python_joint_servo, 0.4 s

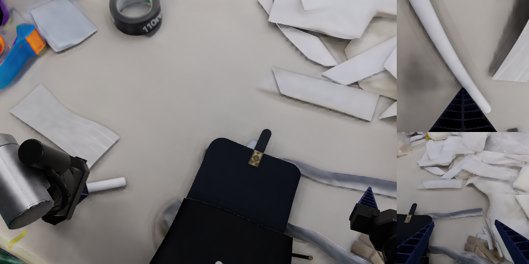R joints -10 -8 -6 -138 -15 88 -92, 432 -212 222, 78 14 -61, 17 -99 -2, 103. L joints 9 43 -11 -125 31 81 -34, 252 295 19, 21 3 -98, 97 11 21, 0. Camera 149 -8 879, 34 17 -92, 45 -89 0
right.servo_j([-0.172, -0.138, -0.099, -2.416, -0.264, 1.537, -1.602])
right.gripper.move(0.103)
left.servo_j([0.153, 0.749, -0.197, -2.177, 0.538, 1.414, -0.600])
left.gripper.move(0.000)

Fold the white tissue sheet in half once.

left.servo_j([0.174, 0.776, -0.161, -2.274, 0.565, 1.482, -0.632])
